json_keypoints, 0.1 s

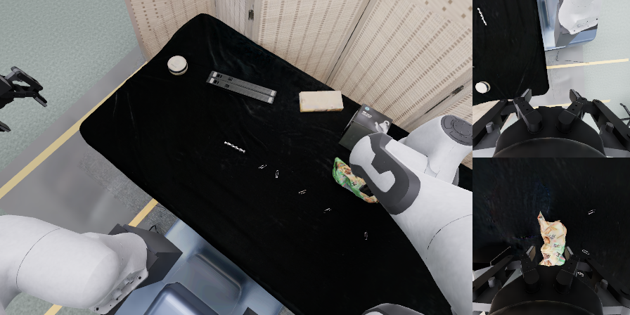R 613 -210 88, -1 0 -100, -100 -1 1, 66. L 157 552 314, 0 0 -100, -99 14 0, 85. Camera 207 -15 821, 29 21 -93, 60 -80 0
{"right": {"points": [613.8, -211.0, 207.8, 656.4, -209.9, 87.6, 570.0, -211.0, 88.0]}, "left": {"points": [157.1, 552.9, 433.7, 104.7, 559.8, 313.9, 208.6, 545.1, 313.5]}}

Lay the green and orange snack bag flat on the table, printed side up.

{"right": {"points": [610.7, -205.4, 205.2, 662.6, -205.7, 84.9, 557.6, -203.8, 85.4]}, "left": {"points": [157.2, 553.0, 433.7, 104.8, 559.9, 313.9, 208.8, 545.3, 313.6]}}
